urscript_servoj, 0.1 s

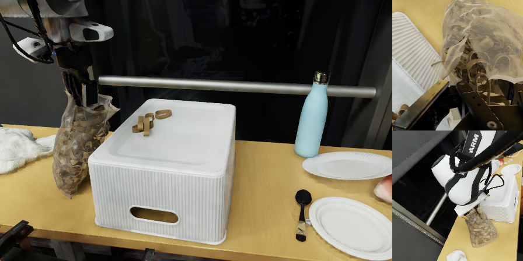R joints 14 24 1 -113 -2 138 47, 593 164 186, 0 0 -100, 50 87 0, 42. Camera 88 -268 443, 86 25 -45, 29 -96 1
servoj([0.2514, 0.4188, 0.0206, -1.9714, -0.0343, 2.4032, 0.8196])
rq_move(132)

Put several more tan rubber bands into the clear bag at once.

servoj([0.2501, 0.4121, 0.0207, -1.9759, -0.0323, 2.4013, 0.8066])
rq_move(133)
